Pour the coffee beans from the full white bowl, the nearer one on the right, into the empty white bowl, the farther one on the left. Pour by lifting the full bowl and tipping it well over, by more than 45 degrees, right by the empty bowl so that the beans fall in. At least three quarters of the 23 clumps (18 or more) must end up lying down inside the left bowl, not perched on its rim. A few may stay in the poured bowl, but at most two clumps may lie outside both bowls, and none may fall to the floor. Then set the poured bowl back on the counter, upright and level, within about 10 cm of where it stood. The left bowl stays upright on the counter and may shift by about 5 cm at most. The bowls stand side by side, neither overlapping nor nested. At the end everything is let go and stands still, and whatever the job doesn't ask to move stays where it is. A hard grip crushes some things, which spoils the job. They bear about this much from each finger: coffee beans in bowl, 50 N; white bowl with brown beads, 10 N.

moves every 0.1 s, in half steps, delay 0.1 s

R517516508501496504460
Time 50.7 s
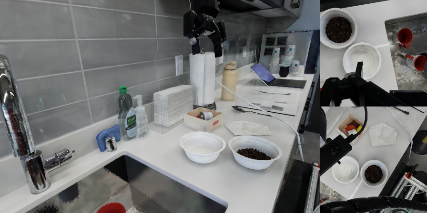C519 R537514381505595470421485441087e610433311

R535532515500492506460
R554550522501486510460
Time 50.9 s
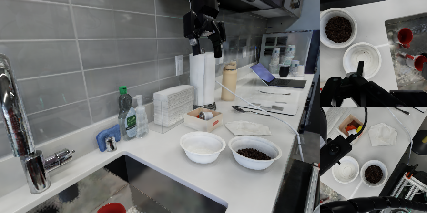C519 R538515382505595470421485440079e610433311

R570562528501482512460
R579564527504482513466
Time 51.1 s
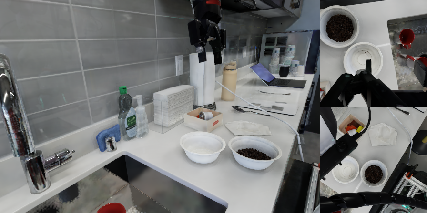C519 R542520384503595469424482437054e611434311

R561546518505486511476
R559544516505486511486
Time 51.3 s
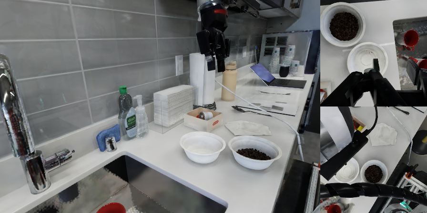C519 R546524386502595469426481435039e612434311

R559548518506484513500
R567556522506480513500
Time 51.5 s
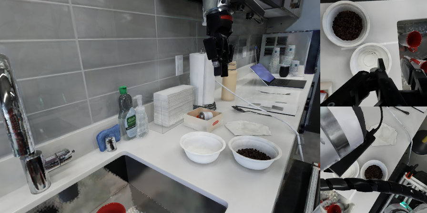C519 R550528387500595470430479432030e614434310

R554544516505486511500
R556548515503486512500
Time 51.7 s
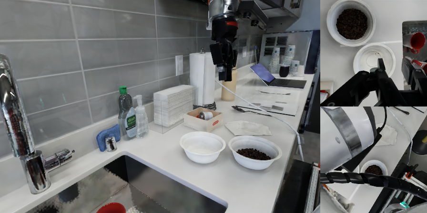C519 R554531389499595470432477430030e615434310

R557552517503484512500
R565560523506482513500
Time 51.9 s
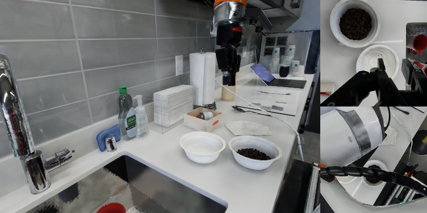C519 R557535390497595470435476428030e615434310

R552546516505486509500
R553550518505484509500
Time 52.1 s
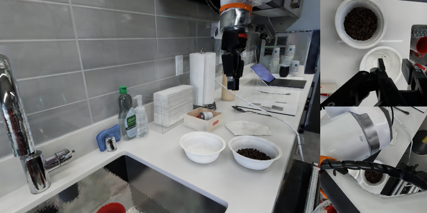C519 R561539391495596471438474426030e616435310

R552556521503484510500
R559568525503482510500
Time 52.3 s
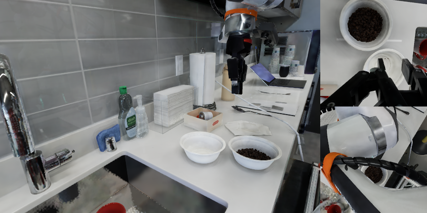C519 R564543392494596471441473424030e616435311

R549554519502486508500
R550560521502486506500
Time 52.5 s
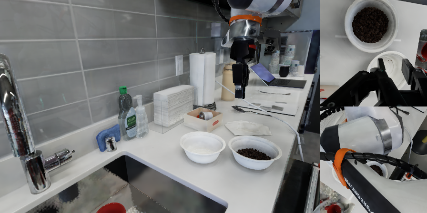C519 R568547394492596472445472422030e617435312

R550564523502484508500
R558574527502482508500
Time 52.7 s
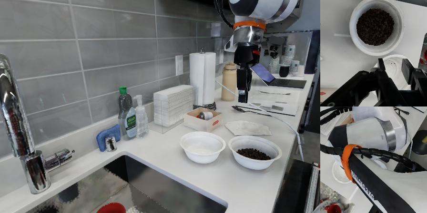C519 R571551395490595472447471420030e616434313

R550558521502486506500
R547560520501488504500
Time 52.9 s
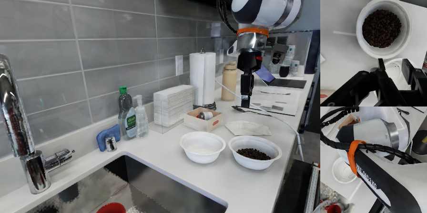C519 R575557397489595472452470418030e615434316

R541558519501490504500
R538560518502490506500
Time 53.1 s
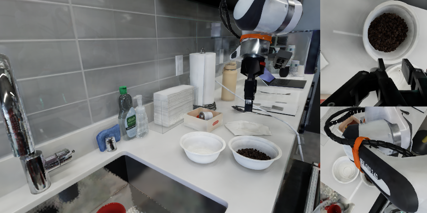C519 R577560398489595472453470417030e613434318

R536556517502490506500
R527548513502492506500
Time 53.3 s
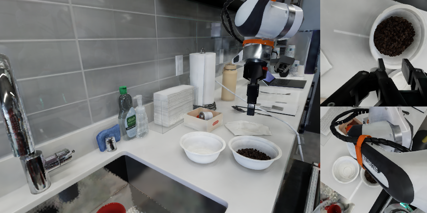C519 R580564399489595472456470416030e612433321

R520538511499494504500
R513532511
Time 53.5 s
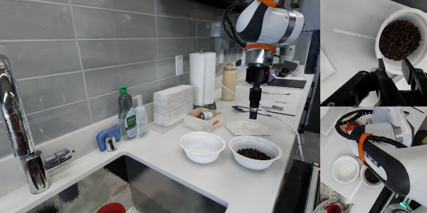C519 R583568399489595472457470415030e610433324

R509526510
R507524510
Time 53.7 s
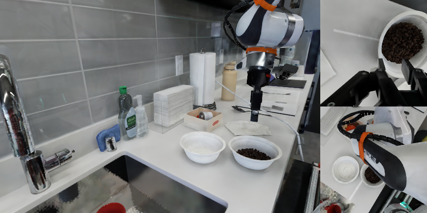C519 R584570399489595472458470414030e609433325

R507522510501498504500
R507520510
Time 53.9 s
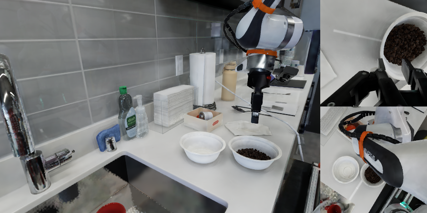C519 R585572400489595472458469414030e608433327

R507520510
R503514510
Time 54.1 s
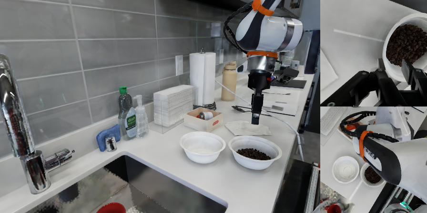C519 R585573400489595472459470414030e607433328

R500510508
R498506507
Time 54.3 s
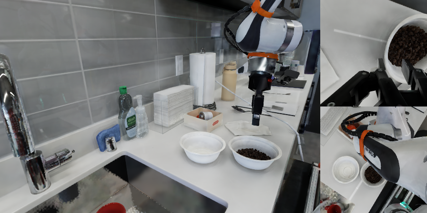C519 R586574400488595472459470414030e606433329

R498502507
R498502507
